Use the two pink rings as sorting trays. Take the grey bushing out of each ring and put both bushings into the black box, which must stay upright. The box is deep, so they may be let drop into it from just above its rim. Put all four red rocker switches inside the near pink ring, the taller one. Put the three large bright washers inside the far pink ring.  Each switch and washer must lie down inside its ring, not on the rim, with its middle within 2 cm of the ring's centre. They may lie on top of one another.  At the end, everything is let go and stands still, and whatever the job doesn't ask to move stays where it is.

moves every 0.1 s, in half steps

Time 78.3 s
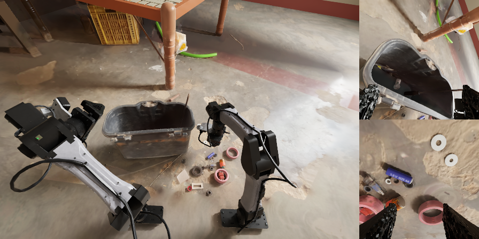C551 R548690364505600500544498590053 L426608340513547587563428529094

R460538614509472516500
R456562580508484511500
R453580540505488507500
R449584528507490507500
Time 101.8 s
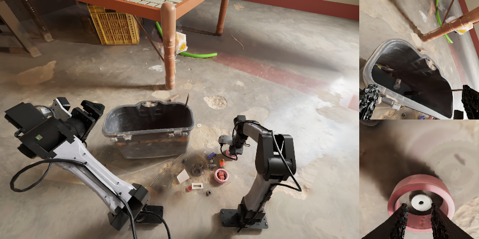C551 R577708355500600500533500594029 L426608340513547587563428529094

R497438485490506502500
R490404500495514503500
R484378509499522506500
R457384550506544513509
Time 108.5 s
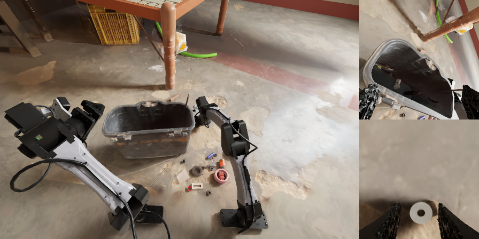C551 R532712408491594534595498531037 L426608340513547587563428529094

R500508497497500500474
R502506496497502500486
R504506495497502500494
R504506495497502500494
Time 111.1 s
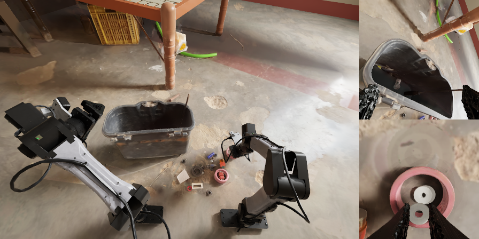C551 R577707353493596526596499529024 L426608340513547587563428529094

R494482526515498504500
R496480525515498504500
R496480525515498504500
R494480526515498504500
R496480525515498504500
R496480525517498503500
R496480525517498503500
R496480525515498504500
R496480525515498504500
R496480525517498503500
R496480525517498503500
R496480525515498504500
R496480525515498504500
R494480526517498503500
R496480525517498503500
R496480525517498503500
R496480525517498503500
R496480525517498503500
R496480525517498503500
R494480526517498503500
R496480525517498503500
R496480525517498503500
R495488528517498503500
R496494529517498503500
R496500529517498503500
R495508531517498503500
R496506529517498503500
R496506529517498503500
R496506529516498501500
R496506529516498501500
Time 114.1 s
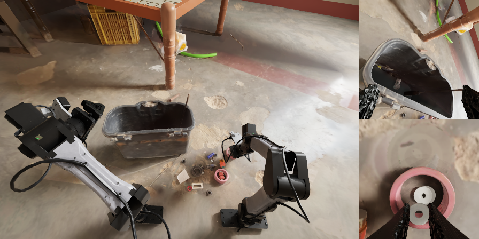C551 R577707353492596527596500529024 L426608340513547587563428529094

R496506529516498501500
R496506529516498501500
R496506529516498501500
R496506529516498501500
R495496528516498501500
R497486527516498501500
R497476524516498501500
R497466524516498501500
R497468524516498501500
R497468524516498501500
R497468524516498501500
R497468524514498502500
R497468524516498501500
R497468524516498501500
R497468524516498501500
R497468524516498501500
R497458524514498502500
R497446524516498501500
R497436524516498501500
R497426524516498501500
R497418524516498501500
R497412524516498501500
R498418521516498501500
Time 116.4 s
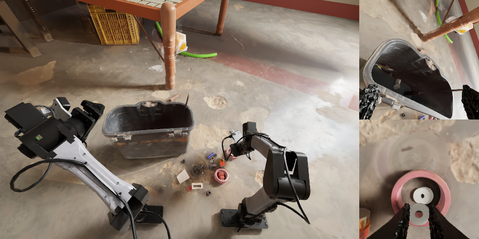C551 R577705354492596527596500529024 L426608340513547587563428529094

R497426519516498501500
R497434517516498501500
R497436517516498501500
R497436519518498502500
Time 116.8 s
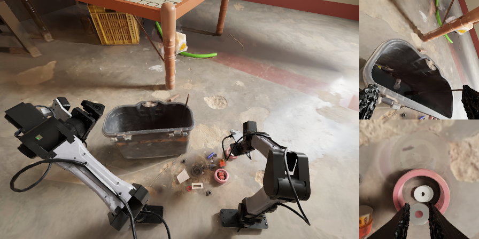C551 R577704354492596526596500529024 L426608340513547587563428529094

R498436521518498502500
R498442521517498500500
R496460515511498502500
R495482503
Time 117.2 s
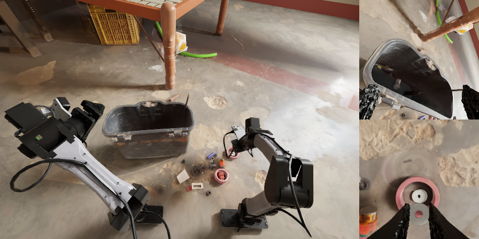C551 R577696357492594533596497530024 L426608340513547587563428529094

R496498498
hold
hold
hold
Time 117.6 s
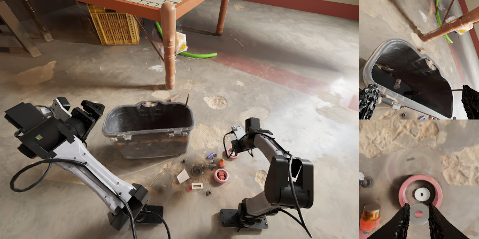C551 R577696356491594532595499530024 L426608340513547587563428529094

hold
R501506502
R500512503
R500514503
R500520503
R500526503
R500530503
R500536503
R498540501
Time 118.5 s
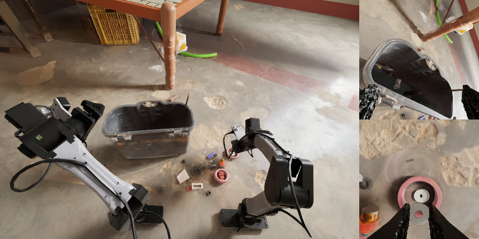C551 R577697357491594533595498530024 L426608340513547587563428529094

R497540502
R497544502
R497548502
R497548500
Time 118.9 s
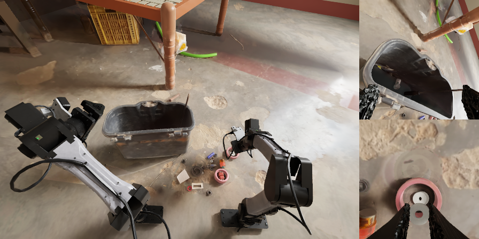C551 R577699357491594534595498530024 L426608340513547587563428529094

R496548498
R496546498
R496544501
R496544501
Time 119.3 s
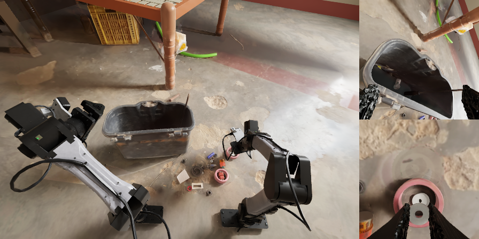C551 R577701357491594534595498530024 L426608340513547587563428529094

R494546499
R495544496
R497546495
R496546498
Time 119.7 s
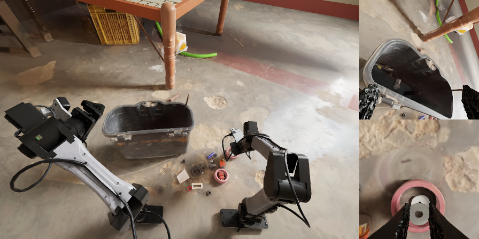C551 R577703358491594534595498530024 L426608340513547587563428529094

R495542496
R495538496
R497532495
R497532495
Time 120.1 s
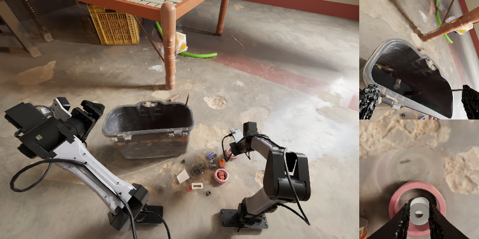C551 R577704358492594534595498530024 L426608340513547587563428529094

R495532493
R494532492
R495526493
R497514500
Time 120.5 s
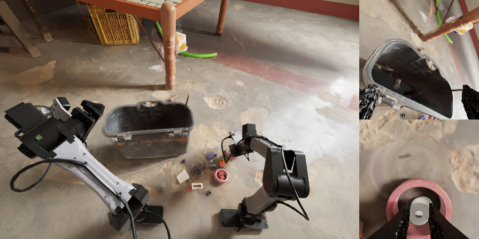C551 R577708357491594532595499530024 L426608340513547587563428529094

R500504503
hold
hold
hold
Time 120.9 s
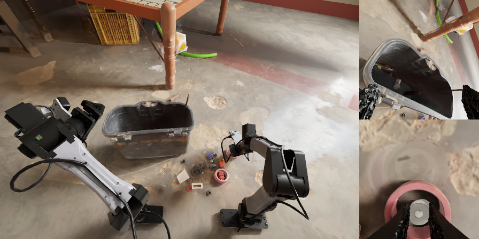C551 R577708357491594533595498530024 L426608340513547587563428529094

hold
R499500498500500500514
R499500498500500500506
hold
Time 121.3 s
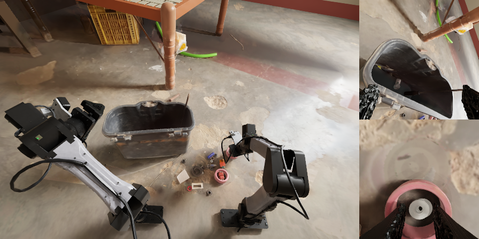C551 R577709357491594533596499530031 L426608340513547587563428529094

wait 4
R499490496497500500500
R498482490493500500500
R499464484491500501500
R499444481488502501500
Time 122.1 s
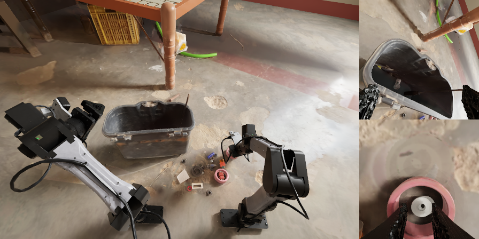C551 R576708355491595529595500530030 L426608340513547587563428529094

R501408480493508500500
R501380477494514499500
R495370457497538495510
R488376438493560493510
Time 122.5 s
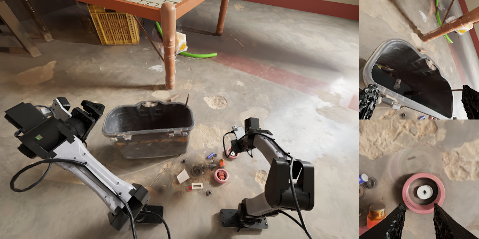C551 R575693354493594532598500521036 L426608340513547587563428529094

R475394405490576492520
R474402389489586491515
R472408387493586490519
R474410394496586491512
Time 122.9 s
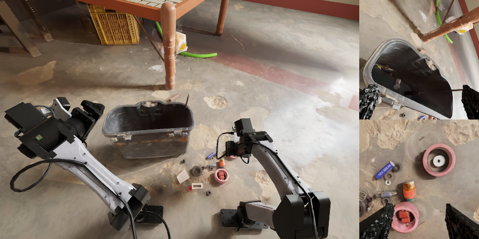C551 R565679340503595530599500490062 L426608340513547587563428529094

R482424425500562493511
R486436452504542495506
R505456472503526493500
R516466481501518492500
